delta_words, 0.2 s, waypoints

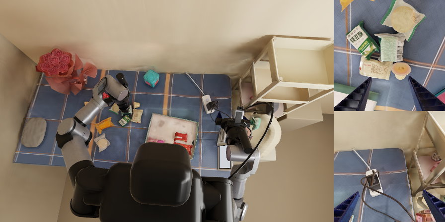R 342 1003 296, 6 55 83, 100 0 -7, 103. L -220 1133 378, 1 100 1, -14 0 99, 63. Camera 1234, 1 96 29, 100 -1 0

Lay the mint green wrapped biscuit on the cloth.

R right 0 L left 5 down 4 away 2 tipleft 1 close 1
